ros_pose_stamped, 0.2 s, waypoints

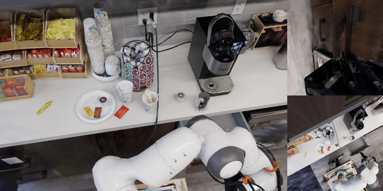R 147 -555 -115, 72 3 -70, 70 3 72, 14. Camera -147 -64 1078, 58 -6 -81, -12 -99 -1
pose: {position: {x: 0.1470, y: -0.5553, z: -0.1151}, orientation: {x: 0.638, y: 0.665, z: 0.280, w: 0.269}}
gripper: {position: 0.0138}

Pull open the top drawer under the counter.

pose: {position: {x: 0.1394, y: -0.5585, z: -0.1160}, orientation: {x: 0.637, y: 0.668, z: 0.279, w: 0.263}}
gripper: {position: 0.0318}
